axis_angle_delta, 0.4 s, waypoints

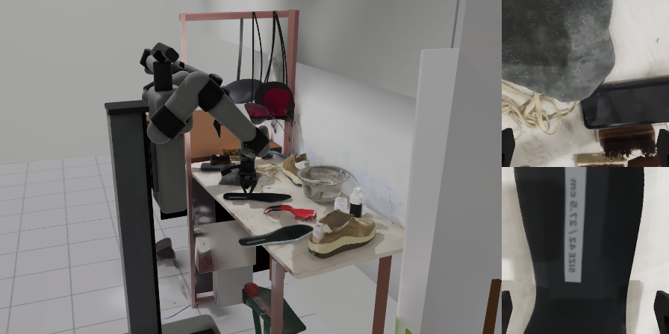R 340 155 34, -2 0 -100, 30 96 -1, 88. L 357 405 200, 0 0 -100, -87 49 0, 89. Camera -363 -1632 837, 35 87 -34, 93 -37 0

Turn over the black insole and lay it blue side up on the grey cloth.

right position: 0.0 0.1 -2.7; rotation: 0.93 0.38 0.06 0.2; gripper: 9.0
left rotation: 0.93 -0.20 0.32 0.1
